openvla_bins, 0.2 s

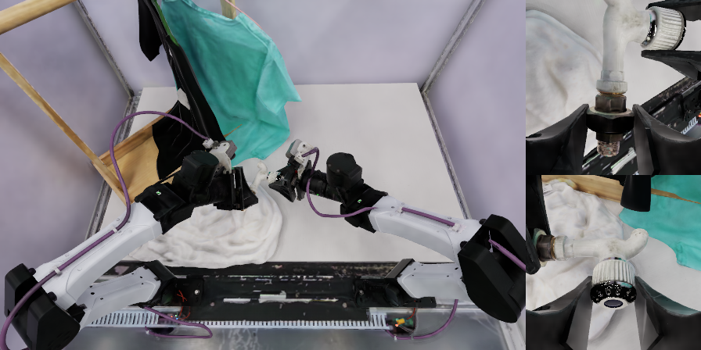R 35 10 767, -87 -25 42, 44 -79 43, 37. L -40 58 751, 62 -11 77, 78 -1 -63, 41. Camera 856, -3 -49 -87

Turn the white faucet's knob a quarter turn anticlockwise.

128 128 128 151 134 116 0 128 128 128 128 128 128 0
